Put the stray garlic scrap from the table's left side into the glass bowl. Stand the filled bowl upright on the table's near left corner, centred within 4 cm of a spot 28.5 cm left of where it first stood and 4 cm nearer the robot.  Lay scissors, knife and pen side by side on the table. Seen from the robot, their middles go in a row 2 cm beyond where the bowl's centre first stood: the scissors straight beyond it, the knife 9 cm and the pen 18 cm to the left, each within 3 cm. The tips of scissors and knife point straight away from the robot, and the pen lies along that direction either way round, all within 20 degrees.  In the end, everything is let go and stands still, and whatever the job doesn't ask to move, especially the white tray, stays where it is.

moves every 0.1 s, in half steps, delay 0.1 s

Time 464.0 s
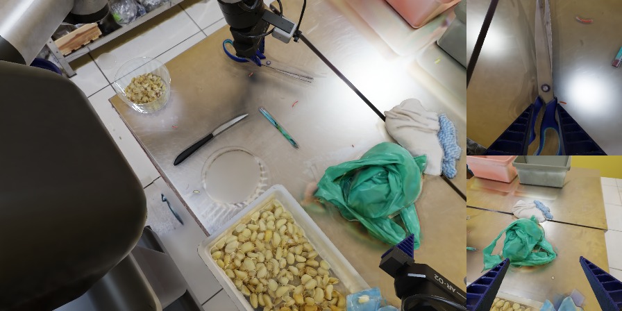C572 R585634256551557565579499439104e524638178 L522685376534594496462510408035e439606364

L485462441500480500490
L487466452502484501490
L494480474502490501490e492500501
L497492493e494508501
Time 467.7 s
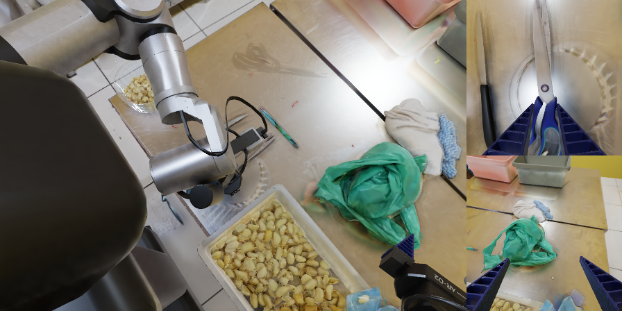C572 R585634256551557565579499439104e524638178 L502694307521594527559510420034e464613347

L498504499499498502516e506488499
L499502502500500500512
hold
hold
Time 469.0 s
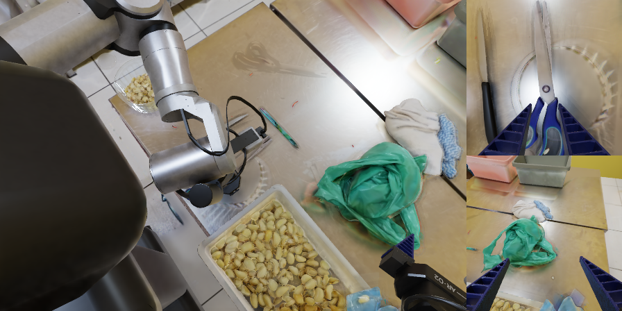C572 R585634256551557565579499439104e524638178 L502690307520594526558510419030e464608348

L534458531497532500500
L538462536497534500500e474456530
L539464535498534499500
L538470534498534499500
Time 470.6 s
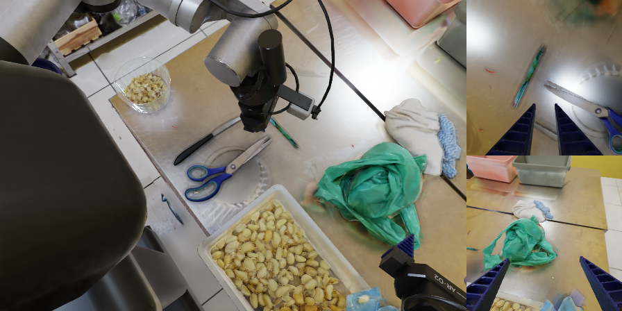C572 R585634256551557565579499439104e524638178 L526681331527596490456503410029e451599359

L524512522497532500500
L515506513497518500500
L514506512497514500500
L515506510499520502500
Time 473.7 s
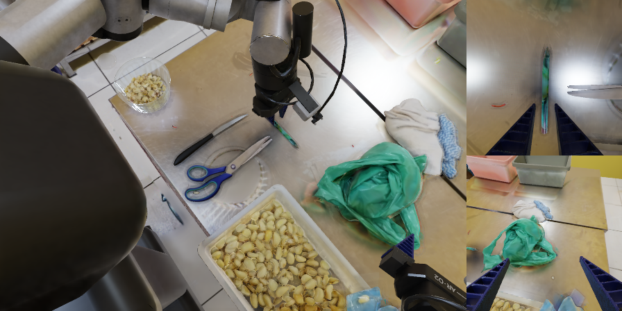C572 R585634256551557565579499439104e524638178 L533692338519596478426499433029e458608353

L500512500
L500512500
L502514501
L500514503
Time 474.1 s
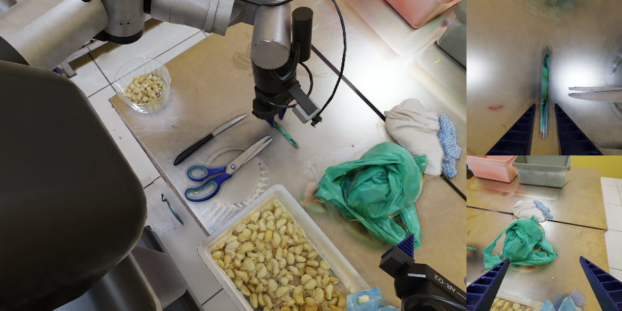C572 R585634256551557565579499439104e524638178 L533694337519596478426499433029e459609352

L500510503
L502508501
L502508501
L500510500
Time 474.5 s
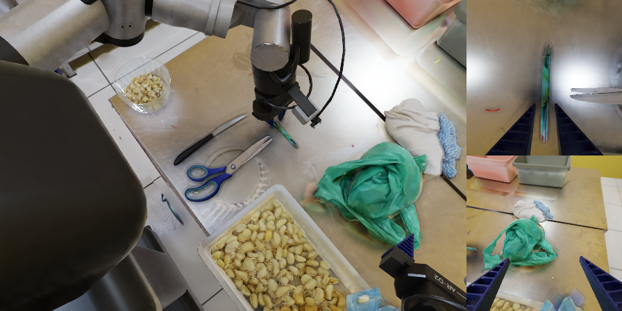C572 R585634256551557565579499439104e524638178 L533696337519596478426499433029e459610352

L499510502
L500506500
L500500500
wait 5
L500500500501500498472
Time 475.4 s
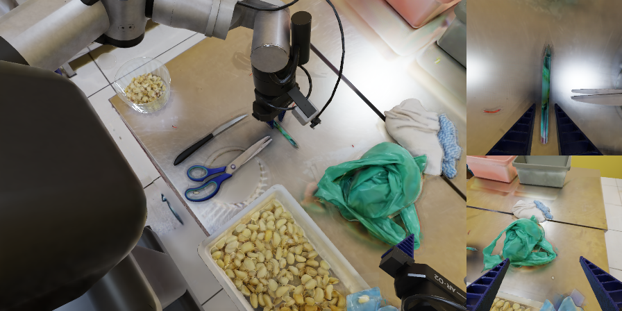C572 R585634256551557565579499439104e524638178 L533696337519596478426499432029e459610352

L500500500501500498472
L499500502500500500486
L500500503500498500492
L500500503500498500492
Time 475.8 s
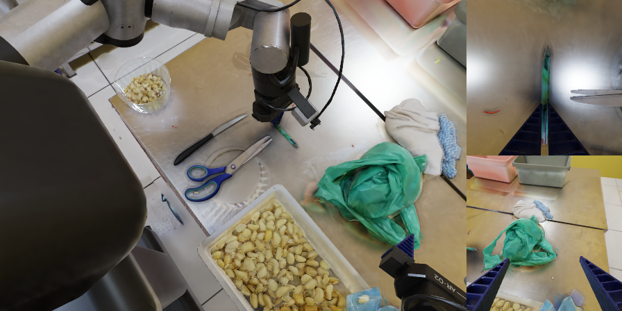C572 R585634256551557565579499439104e524638178 L533696337519596479426500432010e459610352

L502500501500500500492
L499482502
L497464500500498500492
L483454503501486498492
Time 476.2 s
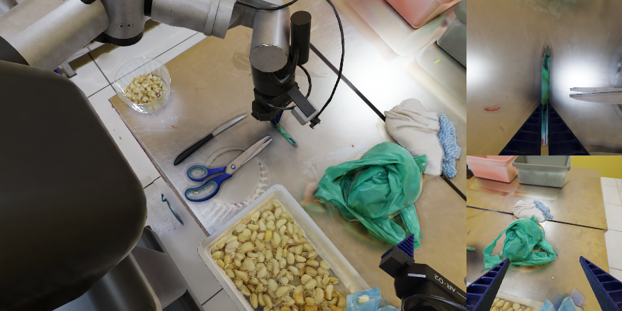C572 R585634256551557565579499439104e524638178 L532693338519596479427500432010e457608354

L466456503500476500492
L456462503500474500492
L454466502501472498492
L458472500501476498492
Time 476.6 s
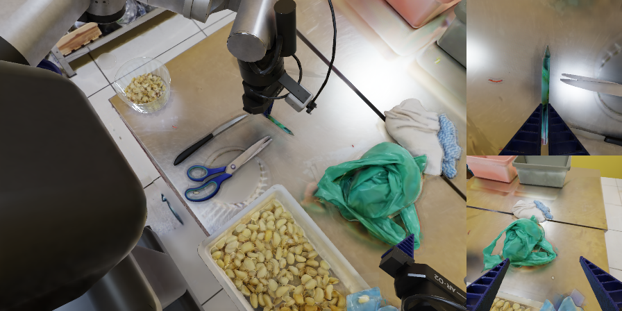C572 R585634256551557565579499439104e524638178 L524685340523596484444500417010e449602360

L462478498498480499492
L481488499498490499492
L496496499
L502498497
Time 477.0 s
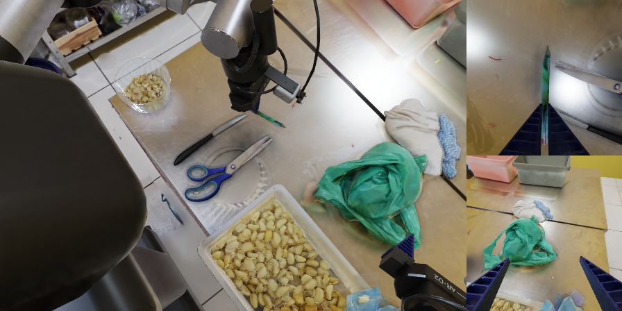C572 R585634256551557565579499439104e524638178 L519682340525596486451500413010e443599363

L502498497
L504498498
L504498498
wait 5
L487500501502488501492
L473500503503478502492
L459502506507472505492
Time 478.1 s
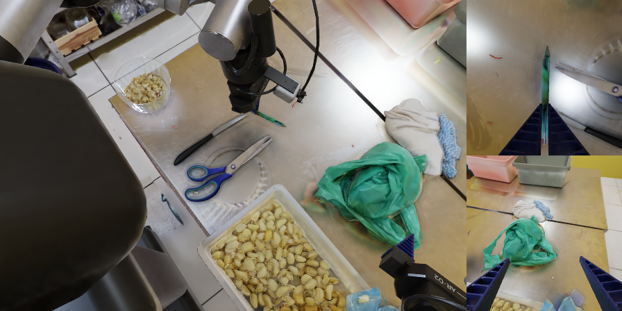C572 R585634256551557565579499439104e524638178 L518682340526596489459501409010e442599364

L453504504508466503492
L452504503508466503492
L449504503507468505492
L451506504507466505492
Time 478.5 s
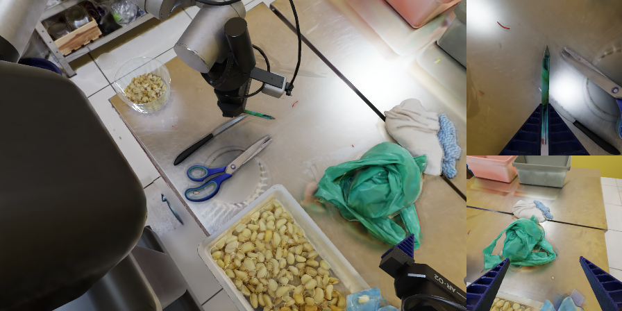C572 R585634256551557565579499439104e524638178 L509682340525597501484505401010e437597365

L451506504507466505492
L451504504507466505492
L452504506508466506492e488512504
L451504504508466506492e489514502
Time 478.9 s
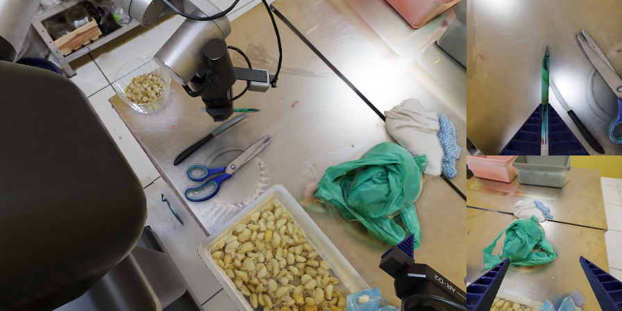C572 R585634256551557565579499439104e524638178 L499683342521597512511510401010e435596366

L454504500506466502492
L454504502506466502492
L451504507507466505492
L451504507508466506492
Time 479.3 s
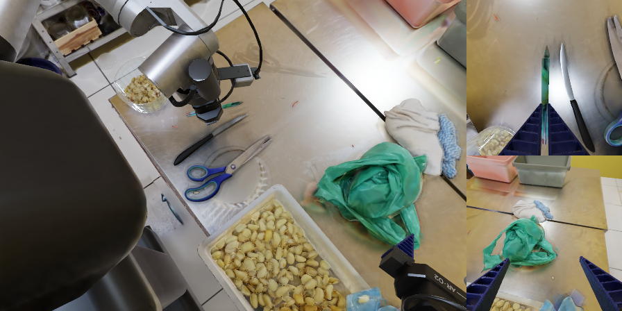C572 R585634256551557565579499439104e524638178 L490684342515597521536514408010e434598366

L451506507509464504492
L452516503507468505492
L453524501505474503492
L470518501503486502492
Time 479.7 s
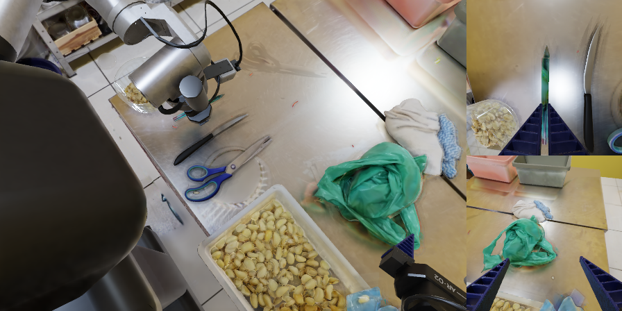C572 R585634256551557565579499439104e524638178 L481686343507596528557520420010e433600366

L480520501
L486524502502496501492
L483526500
L488518499
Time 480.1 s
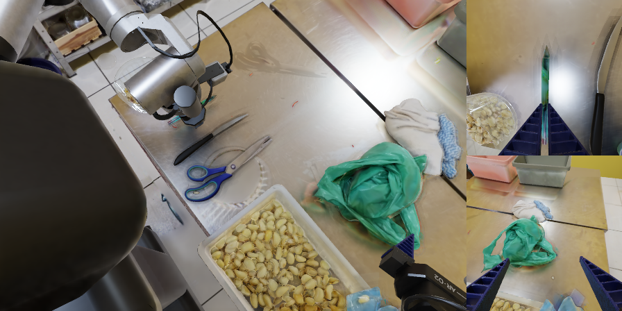C572 R585634256551557565579499439104e524638178 L478690343505595529559521422010e432602366

L490514500
L493514500
L493514500
L493514500
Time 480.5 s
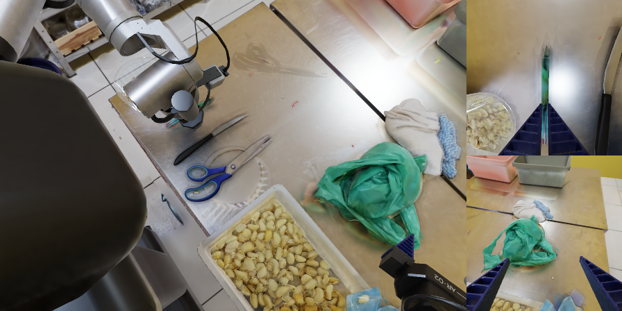C572 R585634256551557565579499439104e524638178 L477693343505595529559521422010e432604366

L494514501
L493514500
L494508501
L496504499500498500514
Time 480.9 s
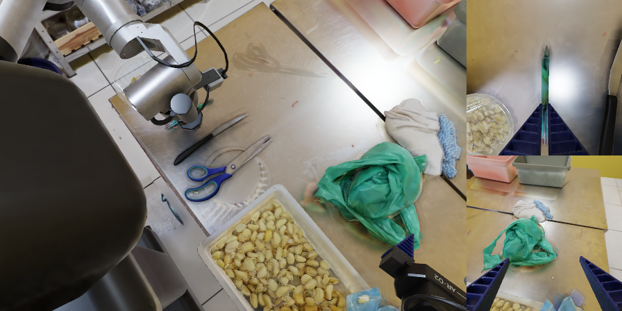C572 R585634256551557565579499439104e524638178 L477695343505595529559521422010e431605366

L497502500500498500510
L497502500500500500507
hold
hold
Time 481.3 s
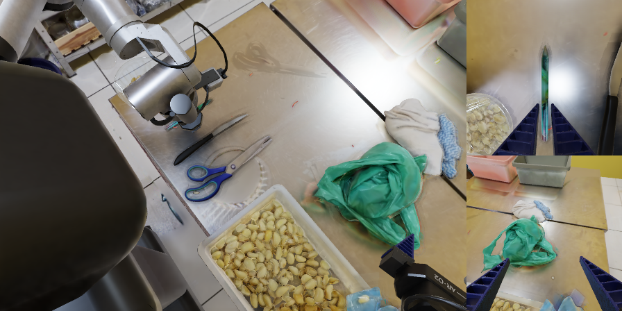C572 R585634256551557565579499439104e524638178 L476695343505595529560520422019e431605366

hold
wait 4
L501480496
L500460490
L518436510500500500526
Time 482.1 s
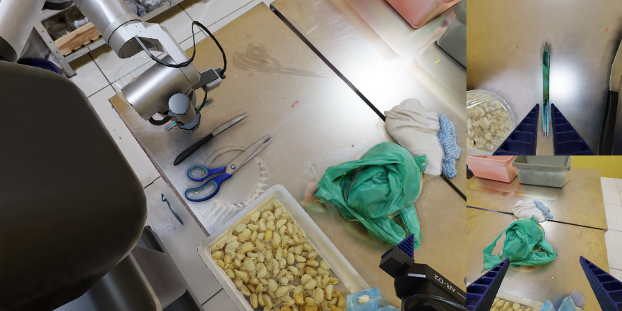C572 R585634256551557565579499439104e524638178 L476692342505596529559521422019e431603366

L528426529500500500526
L538422546502498497514
L537424548
L536432547
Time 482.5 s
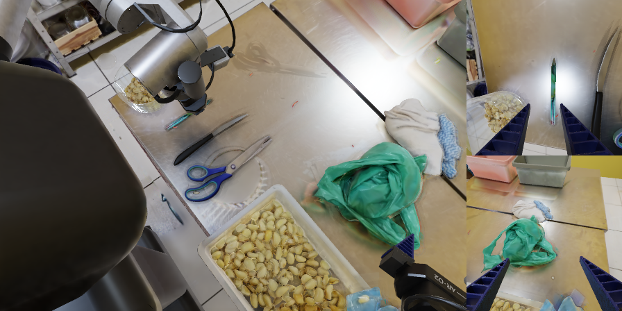C572 R585634256551557565579499439104e524638178 L481677349504596528559521422044e430595367

L533440540
L518466523
L507488507
hold
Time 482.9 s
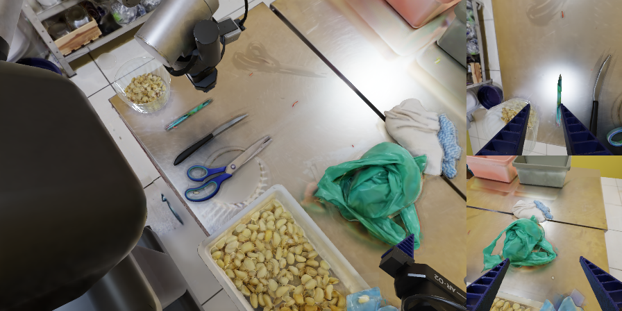C572 R585634256551557565579499439104e524638178 L485670354505596529560521422044e430590367

hold
hold
hold
hold
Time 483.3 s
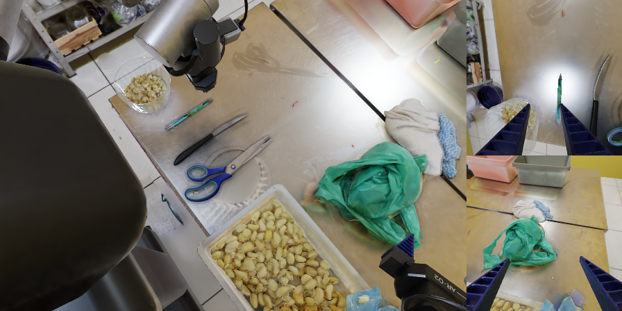C572 R585634256551557565579499439104e524638178 L485670354505596529560521422044e430590367

hold
hold
hold
hold
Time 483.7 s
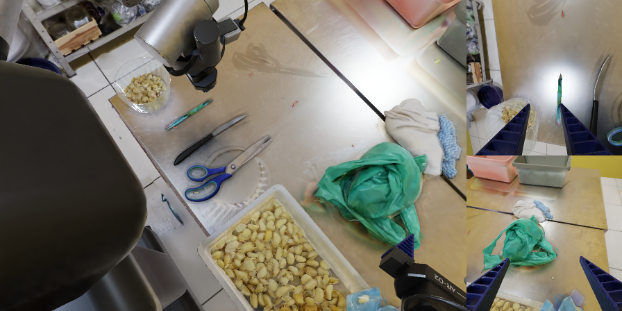C572 R585634256551557565579499439104e524638178 L485669354505596529560521422044e430590367

hold
hold
hold
hold
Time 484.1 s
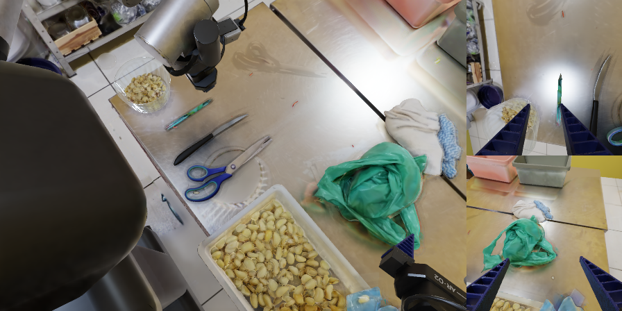C572 R585634256551557565579499439104e524638178 L485669354505596529560521422044e430590367

done
